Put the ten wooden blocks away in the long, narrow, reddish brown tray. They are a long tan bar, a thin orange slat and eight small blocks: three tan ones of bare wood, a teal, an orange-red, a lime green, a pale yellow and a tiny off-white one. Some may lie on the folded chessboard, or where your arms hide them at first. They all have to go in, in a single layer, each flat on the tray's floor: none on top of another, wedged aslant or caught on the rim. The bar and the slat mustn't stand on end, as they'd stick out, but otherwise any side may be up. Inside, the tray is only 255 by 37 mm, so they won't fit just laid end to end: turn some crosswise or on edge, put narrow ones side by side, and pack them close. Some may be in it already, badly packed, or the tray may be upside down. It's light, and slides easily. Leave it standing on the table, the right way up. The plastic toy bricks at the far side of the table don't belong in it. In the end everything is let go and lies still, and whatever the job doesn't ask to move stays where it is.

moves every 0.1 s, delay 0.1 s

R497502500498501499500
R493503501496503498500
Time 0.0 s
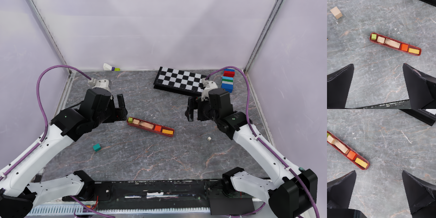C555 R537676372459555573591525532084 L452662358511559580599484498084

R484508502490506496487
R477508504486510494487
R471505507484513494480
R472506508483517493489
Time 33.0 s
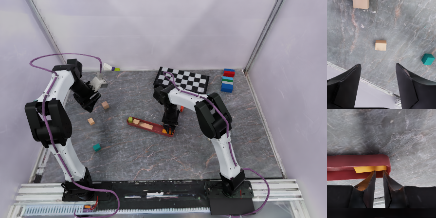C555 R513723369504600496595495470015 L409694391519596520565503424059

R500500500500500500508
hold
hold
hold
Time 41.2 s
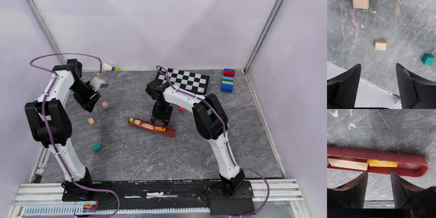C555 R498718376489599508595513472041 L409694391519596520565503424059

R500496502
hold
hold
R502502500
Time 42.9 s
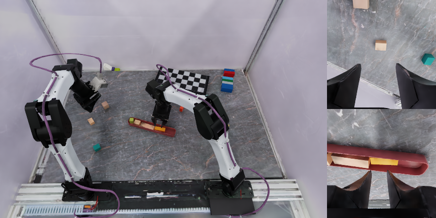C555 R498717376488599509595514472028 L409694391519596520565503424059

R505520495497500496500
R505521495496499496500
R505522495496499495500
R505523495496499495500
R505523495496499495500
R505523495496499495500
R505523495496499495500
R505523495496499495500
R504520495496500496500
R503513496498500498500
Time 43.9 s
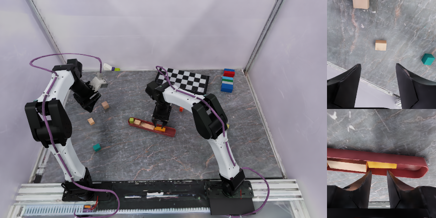C555 R499720376491599507595511472028 L409694391519596520565503424059

R502504497
R500500499
R500500500
hold
R500499500
R500498500
R500497500
R500496500
R500495500
R500494500
R500493500
R500492500
R500491500
R500490500
R500489500
R500488501
R500487501
R500486501
R499487502
R499487502
R499487502
R499487503
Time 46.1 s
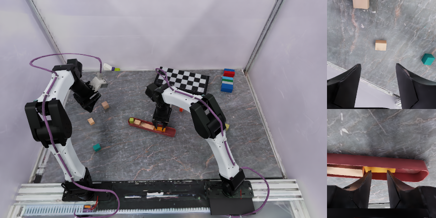C555 R499722375493600505596508472028 L409694391519596520565503424059

R498487503
R497488504
R497491503
R498494502
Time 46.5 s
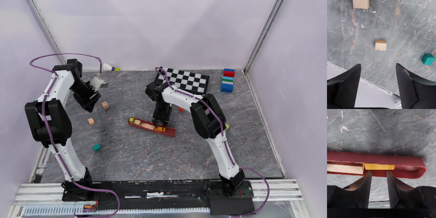C555 R499720375493600505596508472028 L409694391519596520565503424059

R499495501
R499495501
R499496501
R499497501
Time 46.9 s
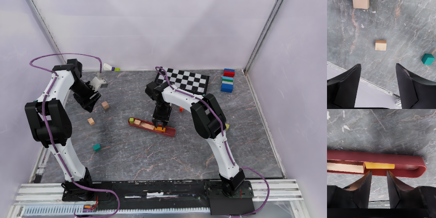C555 R499720375493600505596509472028 L409694391519596520565503424059

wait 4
R500502500
R500503500
R500505500499500499500
R501506499
R501507499
R501509499
R501510498498500498500
R502512498497500498500
R502512498497500498500
R502513498497500498500
R502513498497500498500
R502513498497500498500
R502513498497500498500
R502513498497500498500
R502513498497500498500
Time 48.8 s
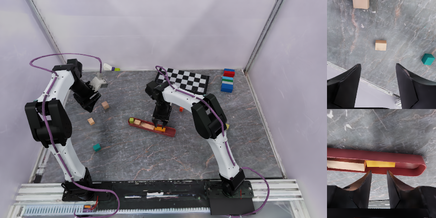C555 R499719375492600505596509472028 L409694391519596520565503424059

R502512498498500498500
R501507499
hold
hold
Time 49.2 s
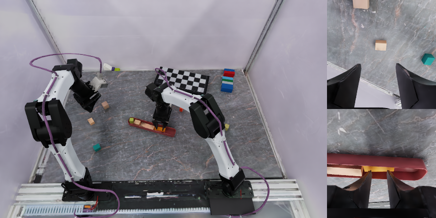C555 R500722375494600503596506472028 L409694391519596520565503424059

hold
R500500500500500500540
R500500500500500500540
R500500500500500500540
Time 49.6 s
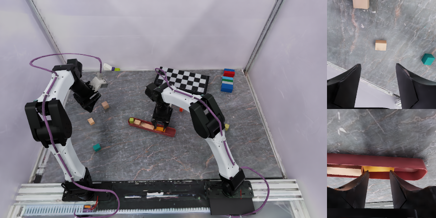C555 R500722375494600503596506472052 L409694391519596520565503424059

R500500500500500500518
R500500500500500500513
R500500500500500500505
hold
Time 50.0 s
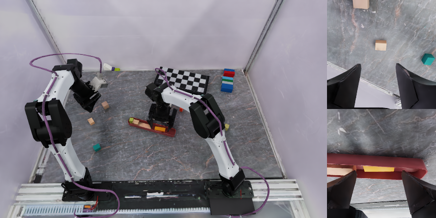C555 R500722375494600503596506472083 L409694391519596520565503424059

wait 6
R500501500500500500492
R500502500500500500493
R501503499499500500491
R501505499
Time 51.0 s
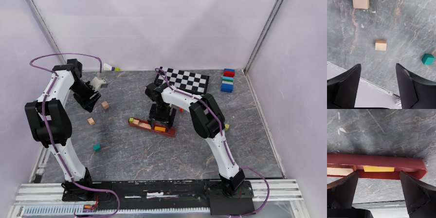C555 R500722375494600503596506472075 L409694391519596520565503424059

R501506499499500499500
R501507498
R501507498
R501505498
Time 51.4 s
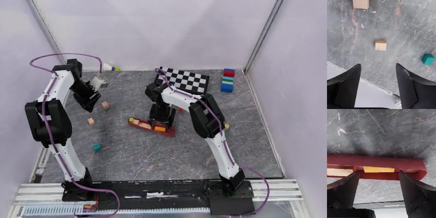C555 R500723375494600503596506472073 L409694391519596520565503424059

R501504499
R501504499
R501504499
R501504499
R501503499
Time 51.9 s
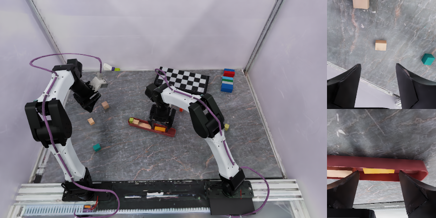C555 R500723375495600503596506472073 L409694391519596520565503424059

R501502499
R501501499
R501501498
R502501498
R502501498
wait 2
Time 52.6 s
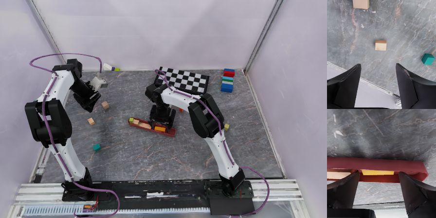C555 R500724374495600502596505472073 L409694391519596520565503424059

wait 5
R499498501
R499498501
R499498501
R499498501
R499498501
hold
R499498501500500500472
R499498501500500500472
R499498501500500500479
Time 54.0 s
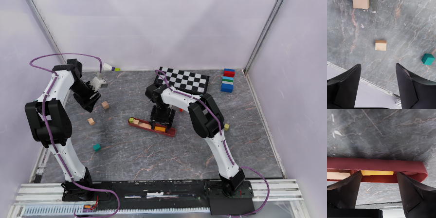C555 R500724374495600502596505472055 L409694391519596520565503424059

R499498501500500500490
R499498501500500500490
R500499501500500500490
R500496501500500501490
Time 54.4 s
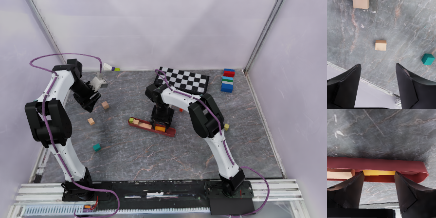C555 R500724375495600503596506472055 L409694391519596520565503424059

R499493501501500501490
R498484503503500503490
R496475505505500504490
R496468505507500506490
R495460507508500507490
R496459507509500507490
